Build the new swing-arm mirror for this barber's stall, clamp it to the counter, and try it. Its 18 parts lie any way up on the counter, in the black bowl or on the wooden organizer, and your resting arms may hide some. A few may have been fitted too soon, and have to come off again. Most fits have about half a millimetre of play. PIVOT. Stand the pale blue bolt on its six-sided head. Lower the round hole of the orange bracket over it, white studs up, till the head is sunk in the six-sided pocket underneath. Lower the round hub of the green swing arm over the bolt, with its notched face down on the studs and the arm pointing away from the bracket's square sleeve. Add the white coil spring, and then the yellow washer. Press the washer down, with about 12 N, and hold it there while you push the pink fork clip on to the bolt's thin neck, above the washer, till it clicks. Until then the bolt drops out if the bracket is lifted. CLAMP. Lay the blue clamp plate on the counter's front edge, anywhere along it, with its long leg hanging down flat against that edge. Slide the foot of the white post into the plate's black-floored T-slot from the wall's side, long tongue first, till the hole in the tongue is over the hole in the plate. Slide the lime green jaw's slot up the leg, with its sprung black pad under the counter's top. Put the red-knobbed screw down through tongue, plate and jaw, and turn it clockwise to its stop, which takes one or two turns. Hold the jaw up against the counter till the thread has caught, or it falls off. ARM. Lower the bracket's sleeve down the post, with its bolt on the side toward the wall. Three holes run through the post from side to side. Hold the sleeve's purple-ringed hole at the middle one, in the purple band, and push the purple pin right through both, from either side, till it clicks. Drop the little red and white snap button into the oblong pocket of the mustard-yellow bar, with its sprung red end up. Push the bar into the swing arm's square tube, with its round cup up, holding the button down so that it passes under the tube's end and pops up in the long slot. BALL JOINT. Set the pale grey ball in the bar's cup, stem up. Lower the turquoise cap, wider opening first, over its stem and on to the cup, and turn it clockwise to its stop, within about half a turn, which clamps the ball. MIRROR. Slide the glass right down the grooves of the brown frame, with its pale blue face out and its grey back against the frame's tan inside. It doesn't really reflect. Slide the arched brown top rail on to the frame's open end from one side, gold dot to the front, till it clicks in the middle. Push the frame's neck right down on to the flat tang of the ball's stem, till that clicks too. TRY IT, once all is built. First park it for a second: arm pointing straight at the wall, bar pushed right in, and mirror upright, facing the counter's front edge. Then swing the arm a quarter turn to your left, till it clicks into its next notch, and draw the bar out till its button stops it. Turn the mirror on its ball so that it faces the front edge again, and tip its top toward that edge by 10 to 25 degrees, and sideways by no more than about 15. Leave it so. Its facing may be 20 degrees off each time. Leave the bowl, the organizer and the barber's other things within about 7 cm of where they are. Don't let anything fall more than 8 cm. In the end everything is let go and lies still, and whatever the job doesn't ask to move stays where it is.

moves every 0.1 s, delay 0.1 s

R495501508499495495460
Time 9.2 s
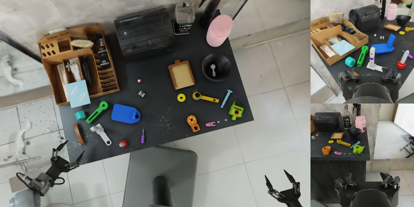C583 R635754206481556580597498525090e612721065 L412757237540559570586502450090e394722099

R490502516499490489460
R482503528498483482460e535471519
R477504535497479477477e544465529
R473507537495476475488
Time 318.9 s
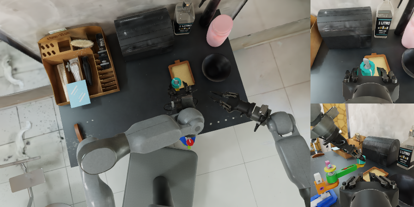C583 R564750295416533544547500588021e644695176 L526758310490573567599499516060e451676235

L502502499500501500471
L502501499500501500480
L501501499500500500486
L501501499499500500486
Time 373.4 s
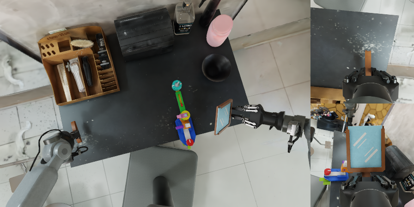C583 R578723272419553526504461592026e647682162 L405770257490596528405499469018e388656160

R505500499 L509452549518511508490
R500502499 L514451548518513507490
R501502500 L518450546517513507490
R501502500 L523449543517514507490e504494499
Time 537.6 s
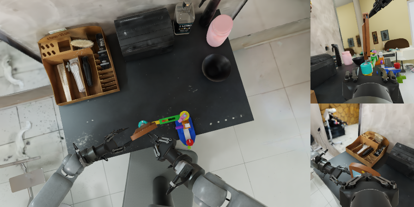C583 R494713251440561552558489580003e614637165 L476756250588501548547518414059e374707146

R503501503
R503501502
R502500501
hold
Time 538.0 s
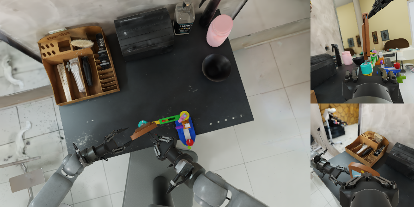C583 R495713252440561552559489580003e614637166 L476756250588501548547518414059e374707146

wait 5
R501500501
R501500502
R501500503
R501500503
R501500503
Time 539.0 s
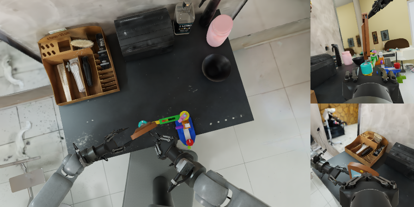C583 R495713253440561552559489580003e614638166 L476756250588501548547518414059e374707146

R501500503
R501500502
R501501502
hold
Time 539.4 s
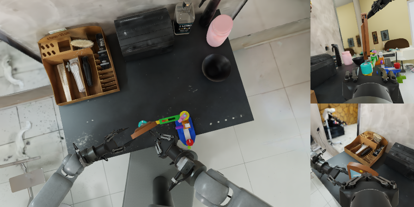C583 R496713253440561552559489580003e614638166 L476756250588501548547518414059e374707146

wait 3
R501500499
R501500498
R502500497
R502501496
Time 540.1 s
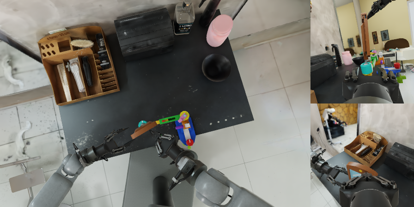C583 R496713253440561552559489580003e615638166 L476756250588501548547518414059e374707146

R502501496
R501501497
R502500497
R502500497
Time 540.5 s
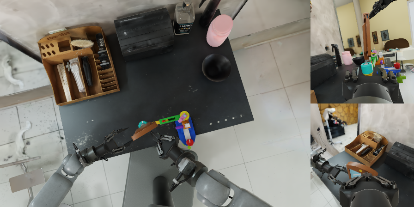C583 R497713252440561552559490580003e616638165 L476756250588501548547518414059e374707146

R502500497
R501500498
R501500498e498496494
R501500498e497496494
